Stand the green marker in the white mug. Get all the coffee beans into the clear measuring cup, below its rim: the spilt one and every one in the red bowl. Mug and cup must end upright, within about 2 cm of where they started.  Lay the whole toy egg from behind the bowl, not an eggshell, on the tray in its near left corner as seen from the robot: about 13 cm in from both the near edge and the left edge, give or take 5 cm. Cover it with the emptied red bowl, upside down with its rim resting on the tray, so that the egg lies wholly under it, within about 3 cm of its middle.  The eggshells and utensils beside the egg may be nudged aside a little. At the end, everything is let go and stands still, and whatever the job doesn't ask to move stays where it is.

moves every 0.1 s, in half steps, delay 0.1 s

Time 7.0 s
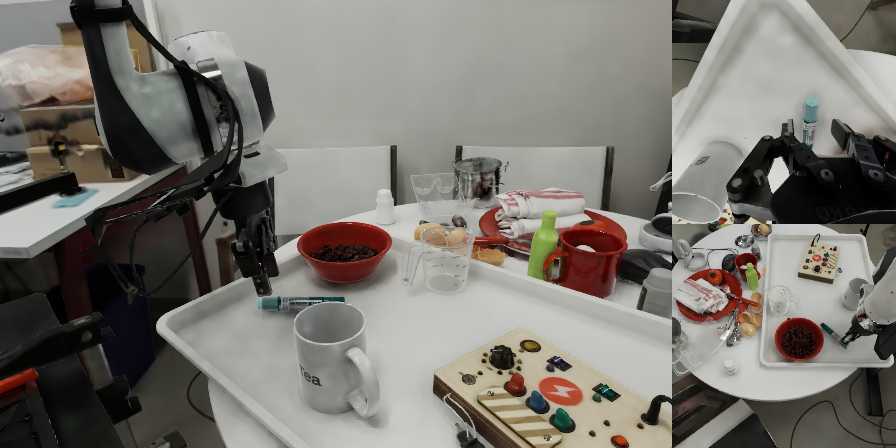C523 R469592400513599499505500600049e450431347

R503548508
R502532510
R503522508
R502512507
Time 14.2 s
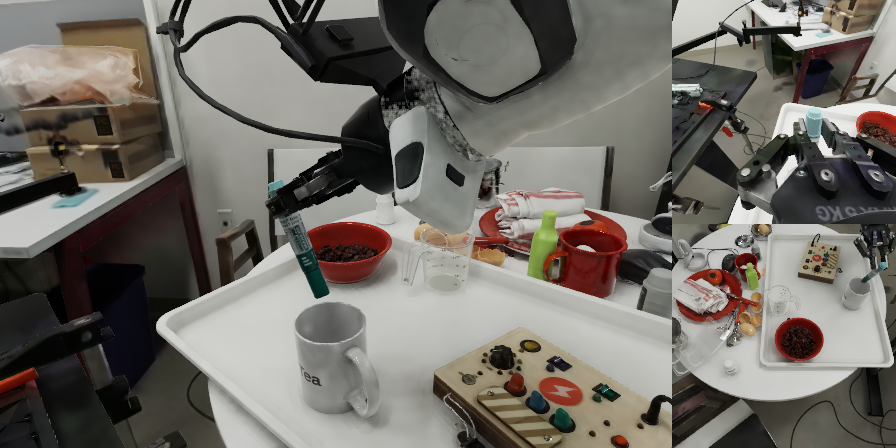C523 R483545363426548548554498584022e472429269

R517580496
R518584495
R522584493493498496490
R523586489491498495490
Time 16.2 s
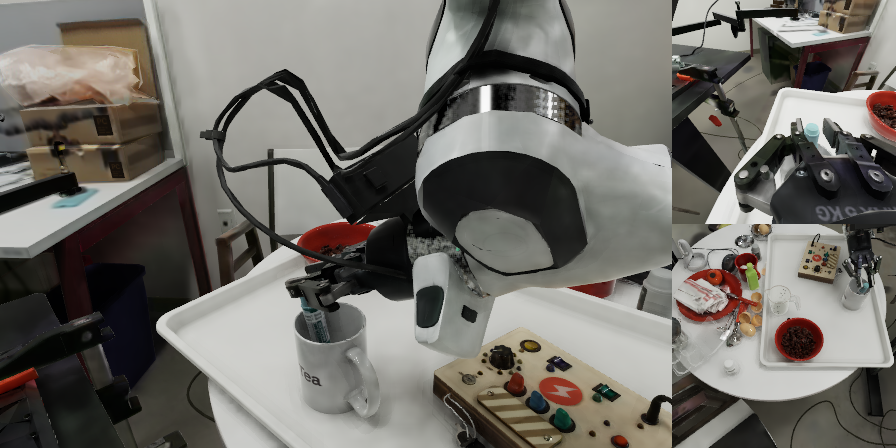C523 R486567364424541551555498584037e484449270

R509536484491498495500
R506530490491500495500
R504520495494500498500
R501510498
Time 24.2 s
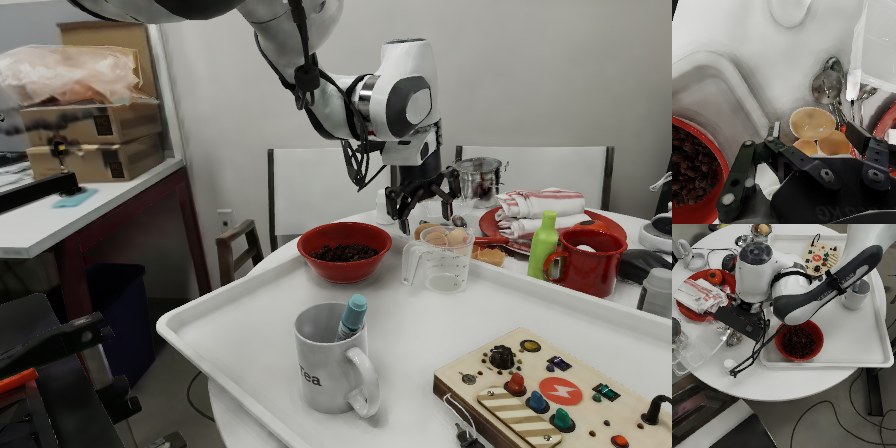C523 R537596454513598515593483531079e463487357

R506520511503494500500
R503518508503494500500
R502514507503494500500
R502510504502494501500
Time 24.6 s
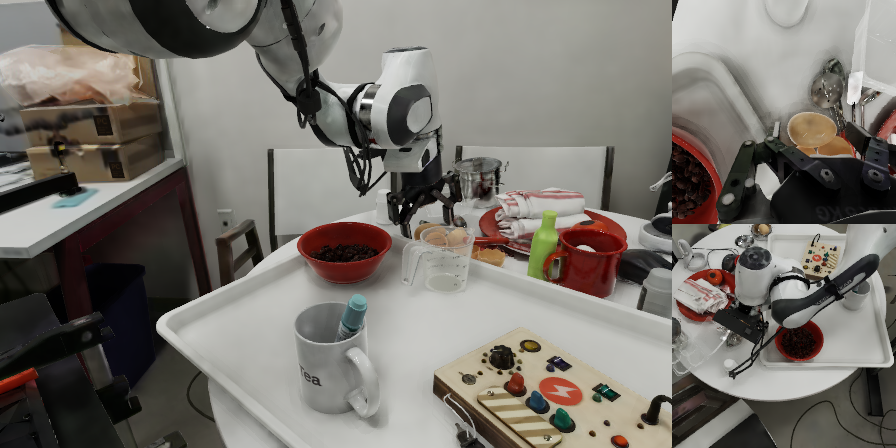C523 R538598455514598515593482531079e462492356

R500506503502494501500
R502502501502494501500
R500502503502494501460
R500500503502494501460
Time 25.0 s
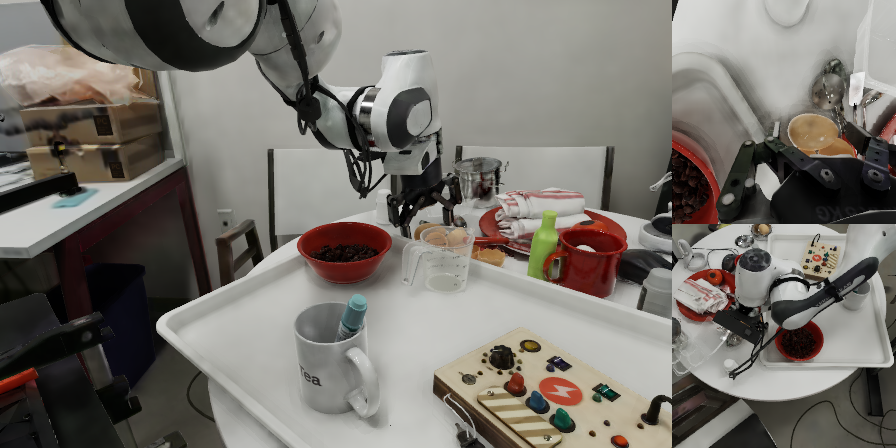C523 R538599455514598515593482531076e461494356

R500500503502494501460
R499502502503496503460
R497502500503498503460
R497502500503500503460
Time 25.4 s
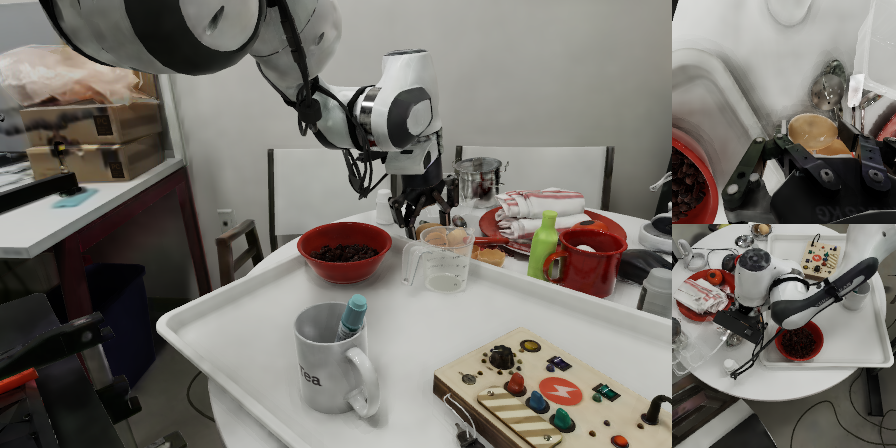C523 R538598455514598515592481534063e461495356

R497502500503500503460
hold
hold
hold
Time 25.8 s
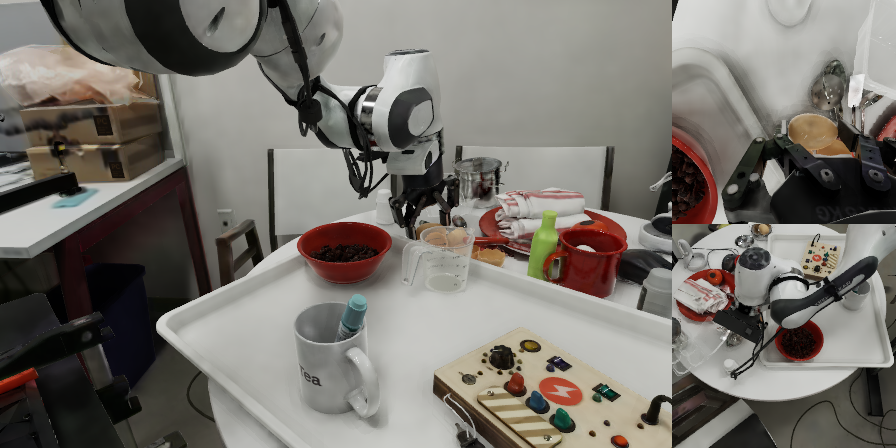C523 R538598455513598516592482534063e462495356

hold
R497494500
R497488500
R497474497
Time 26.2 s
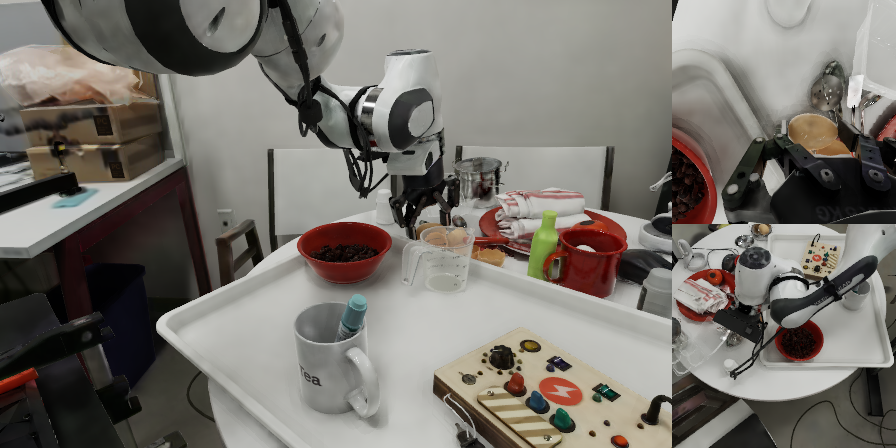C523 R538598456513598517592482533063e462494356

R497458497
R497440497
R500426497
R500422494
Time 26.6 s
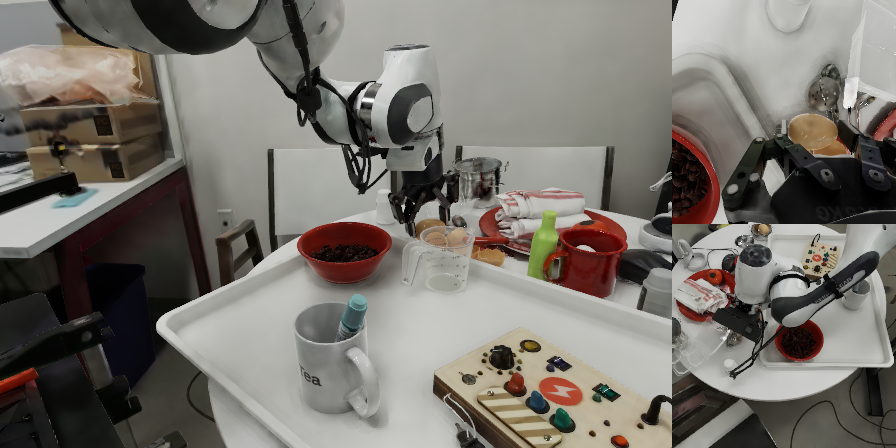C523 R538594456514597518592481534063e463488356

R499426492
R496442489
R496456489
R496470489
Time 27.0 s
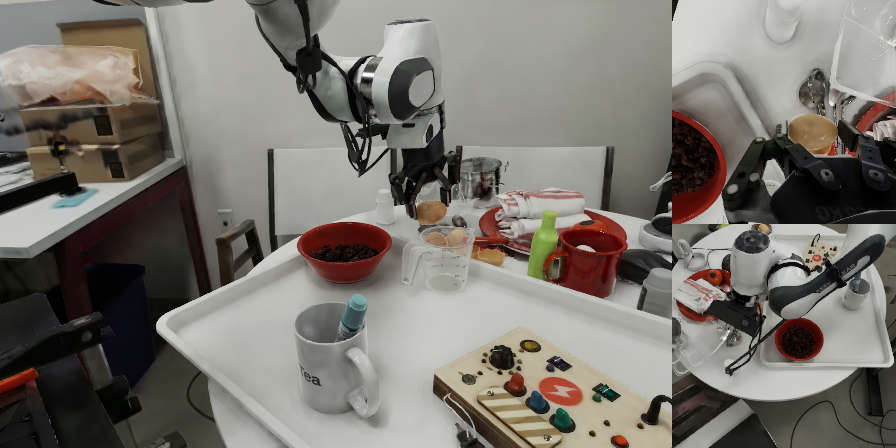C523 R538587457513598518592481534063e463481357

R498480490
R499484492
R501486493
R502484494
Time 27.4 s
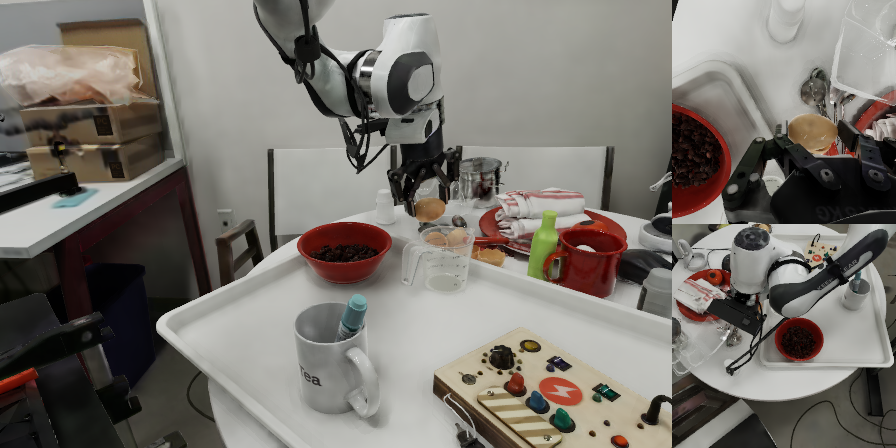C523 R538586456513598517592482534063e463478357

R504484495
R503488497
R501494498
hold
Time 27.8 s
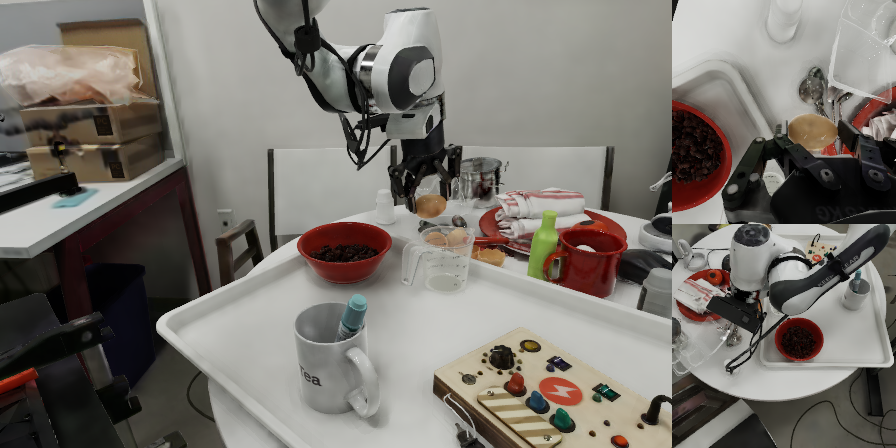C523 R538583456513598517592482534063e463476357

hold
R501504498
hold
hold
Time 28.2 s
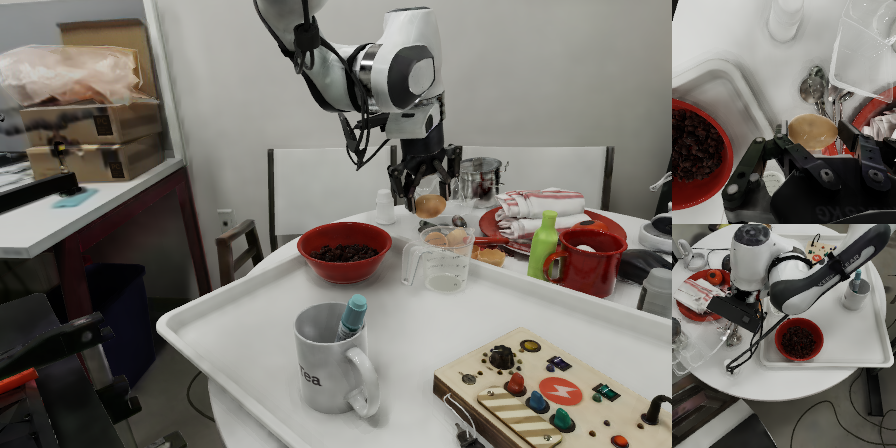C523 R538584455513598517592482534063e463476357

hold
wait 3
R495480496500498500490
R489458491500494500490
R467450471500482500490
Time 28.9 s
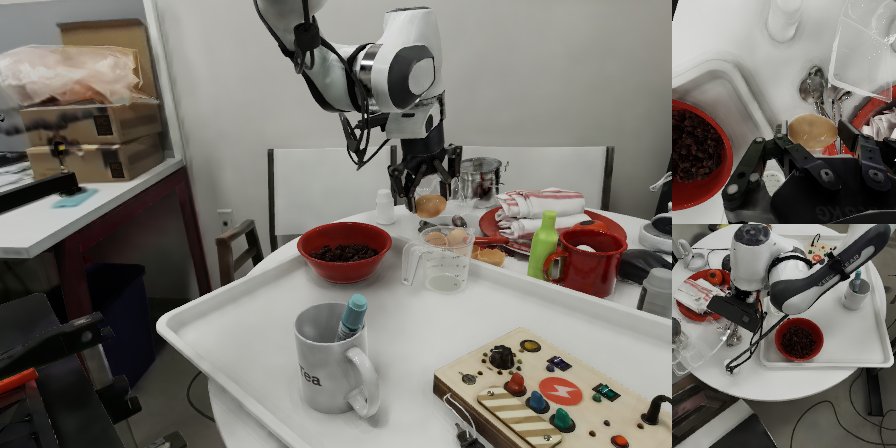C523 R538582455513598517592482534063e463473356

R446448450497470500490
R439458442496466502490
R424470428497460503490
R416478423497454503490
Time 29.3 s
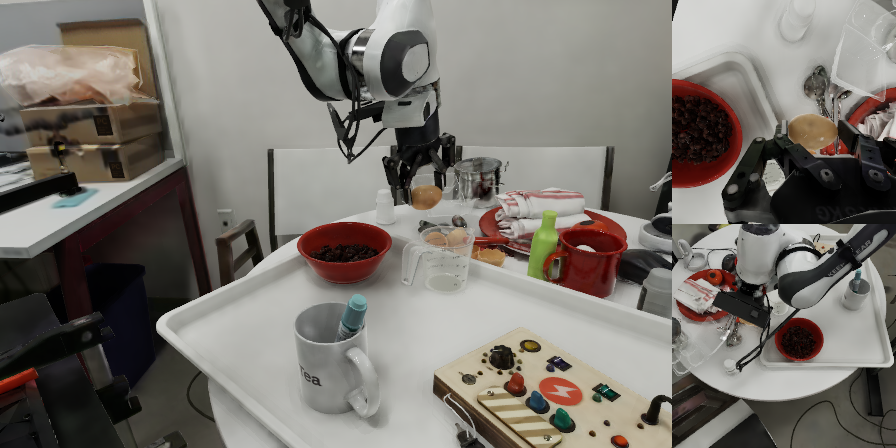C523 R533577451512598519588481543063e463461354

R422486429497458503490
R419486426497456500490
R416486426498452499490
R425484437498456499490
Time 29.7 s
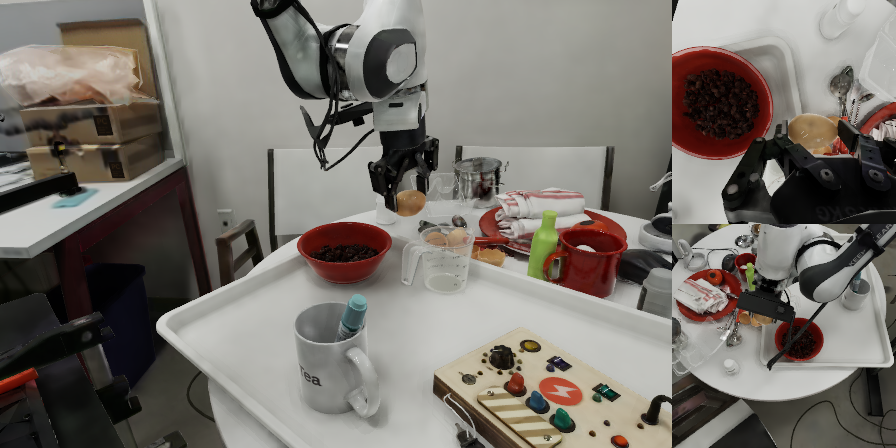C523 R525577443508598520581482556063e464451350

R423484433498456499490
R422482431500452500490
R432484441500458500490
R431484436500456500490
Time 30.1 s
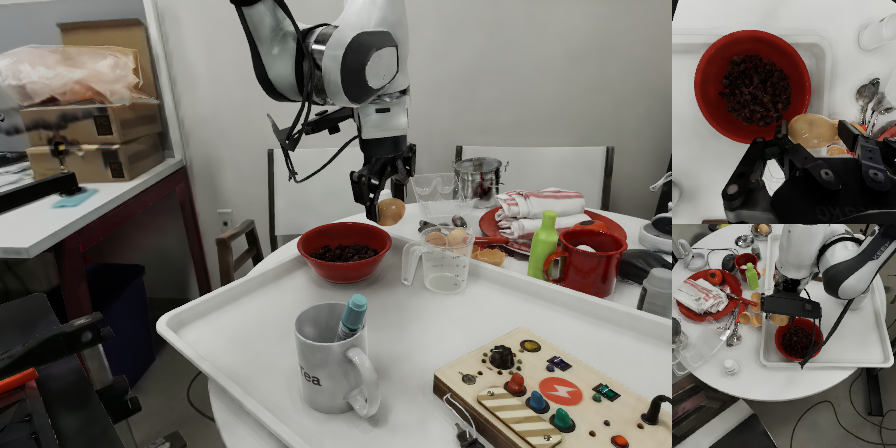C523 R514577433503598520568483572063e464441344

R429482435500452497490
R437482445500456497490
R434482442501456498490
R432482441503454497490
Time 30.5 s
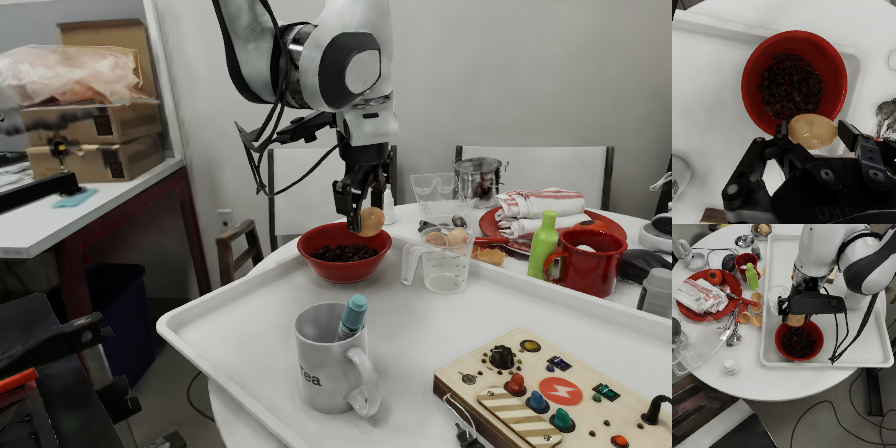C523 R505577424499598520554484582063e464435339

R441482449503458497490
R437482445503456497490
R434482442503452497490
R443482450503456497490
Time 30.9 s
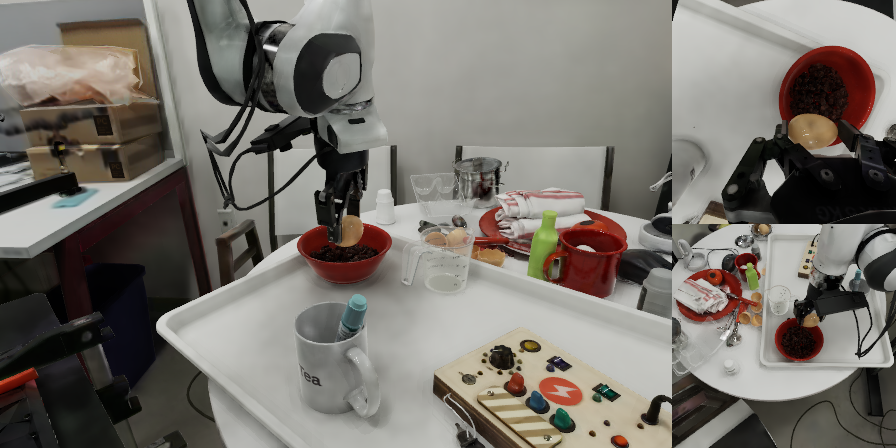C523 R497577416496598520541484590063e465431334

R441482446503456497490
R440482444503454497490
R447480454503458497490
R444482451504456495490
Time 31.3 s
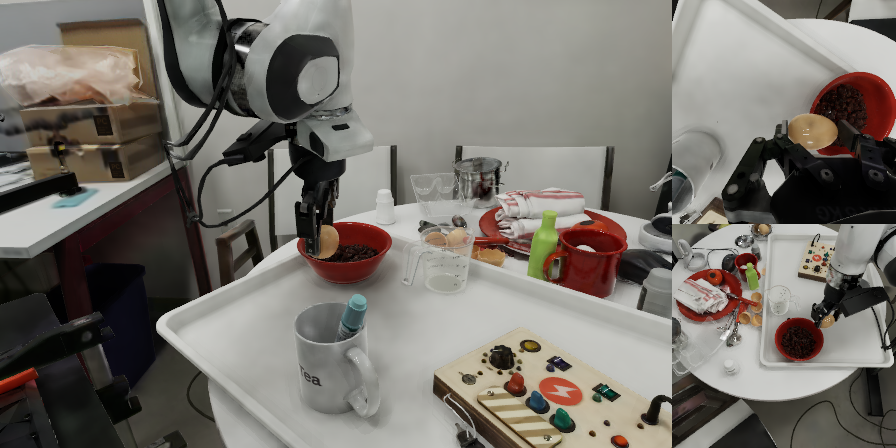C523 R486577406491598518522484596063e464427329

R441482449504452495490
R449482455504458495490
R450498454504458495490
R452512455504458495490
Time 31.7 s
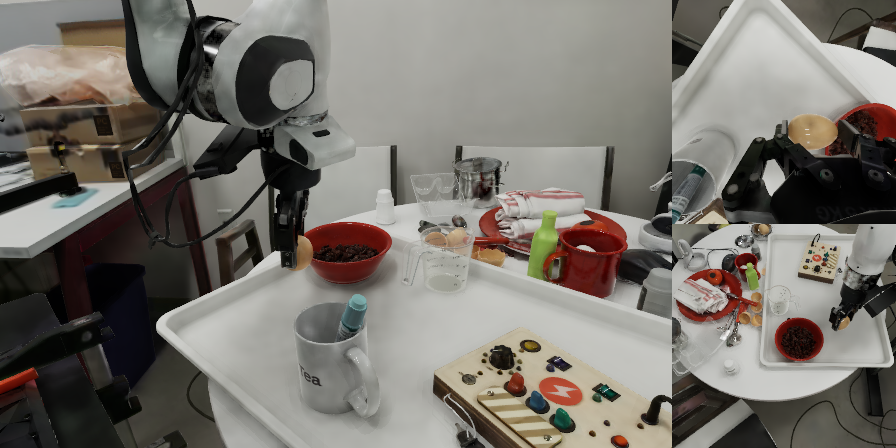C523 R478578399488598517507484598063e464424325

R458518463504462495490
R468536472504468495490
R485548484504472495490
R491558495505476497490
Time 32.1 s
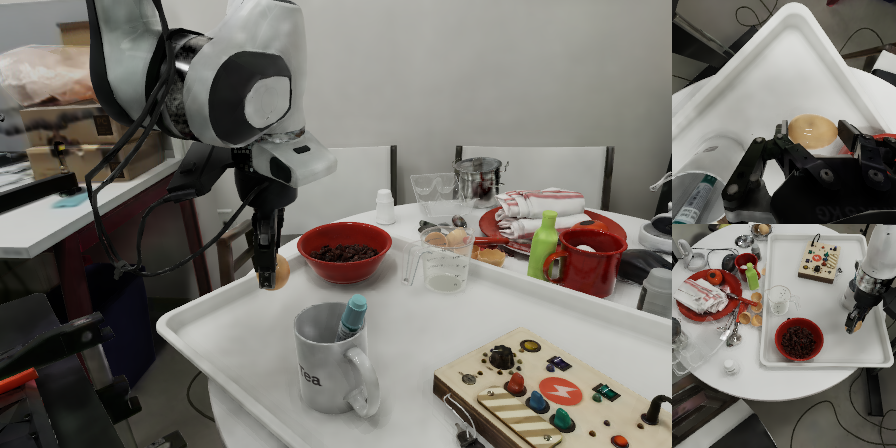C523 R470582391486598515492484598063e465425325

R496546507505482497490
R501546514505486497490
R507542519505488497490
R511540523504488495490
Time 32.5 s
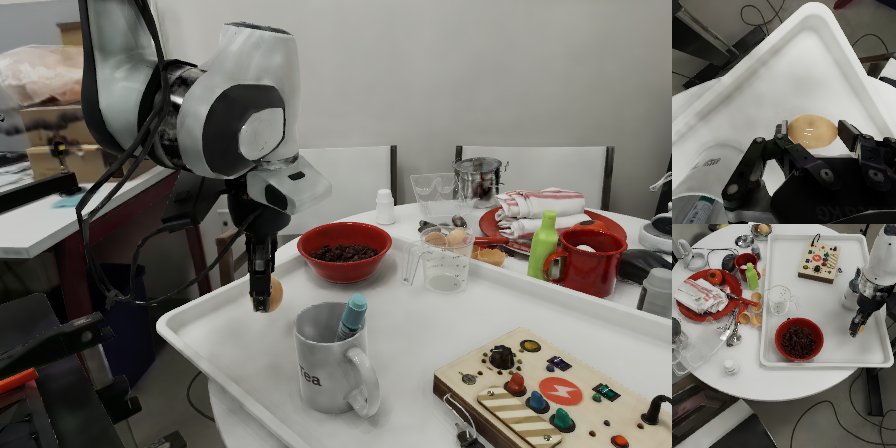C523 R468588388485598515489484598063e466428328

R513538525504488495490
R514534526504488495490
R513530525505488497490
R513530525504488498490
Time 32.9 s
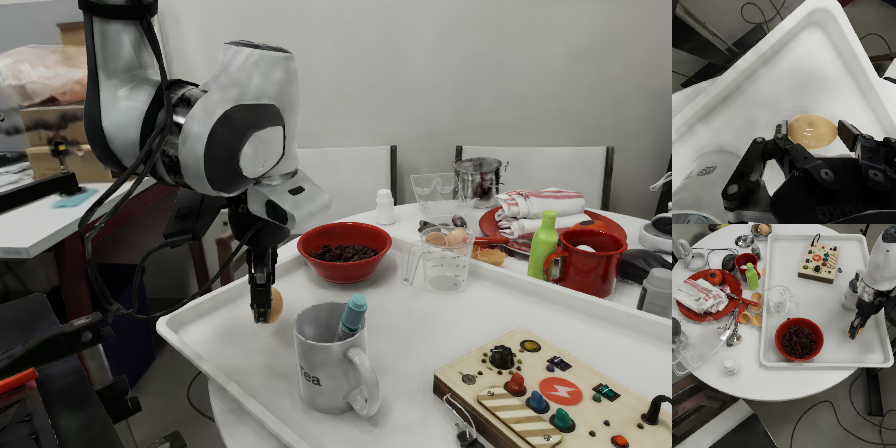C523 R468592388486598514488484598063e467431331

R514526523504490498490
R514524523505490497490
R514524523504490495490
R513520522504490495490
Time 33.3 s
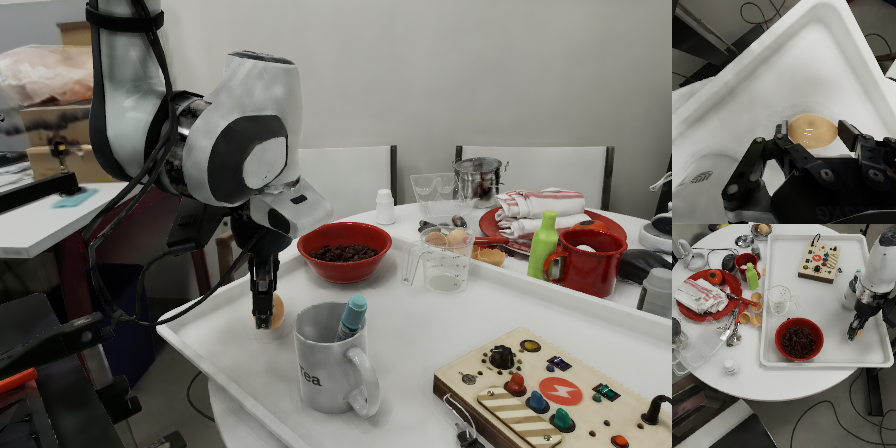C523 R468594389485598515488484598063e468433332

R511516523504488495490
R510512525504490498490
R511510523504490498490
R513510522504490498516
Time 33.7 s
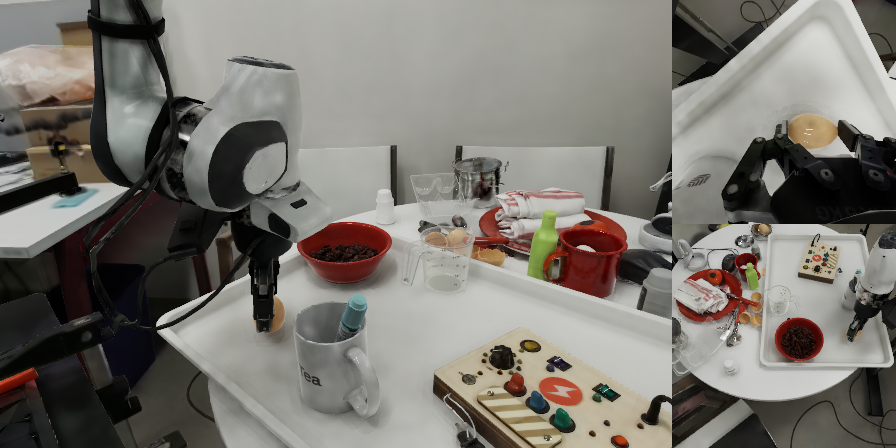C523 R468595389486598515488484598063e468435333

R511510521504490498516
R508508518504492498516
R505508512501494498511
R503504505
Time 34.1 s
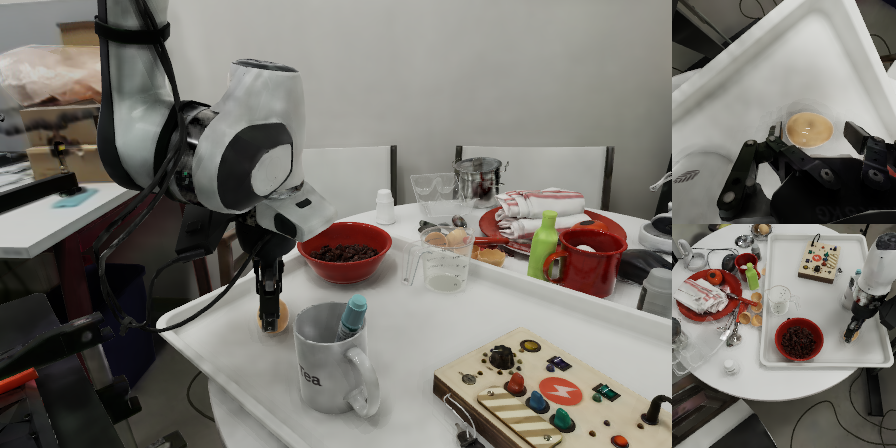C523 R469596391486598516484482597079e469436333

hold
hold
hold
hold
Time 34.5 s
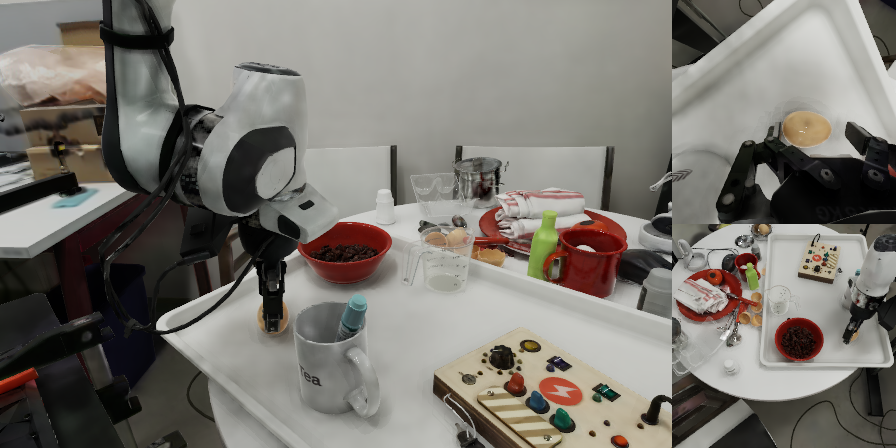C523 R470597392486598516483482597079e469437334

hold
hold
hold
hold
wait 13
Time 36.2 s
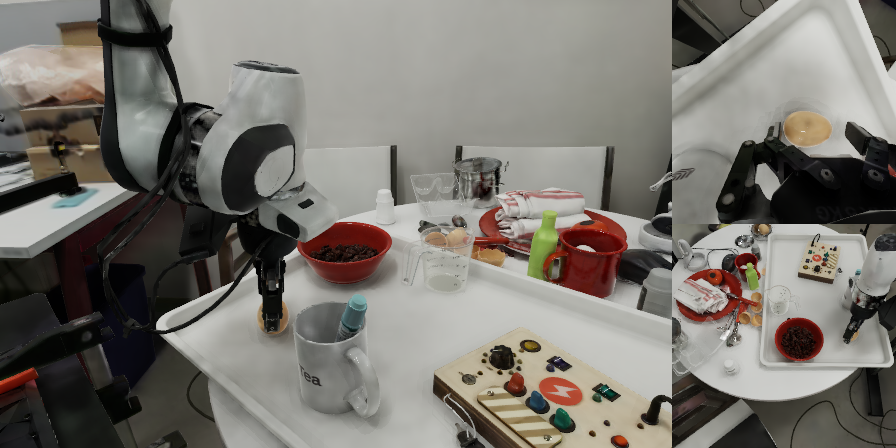C523 R470596391486598515483482597079e469436333

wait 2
R503480500
R506460500
R524428505503498500500
R540400512507496501500
R561402519511492499489
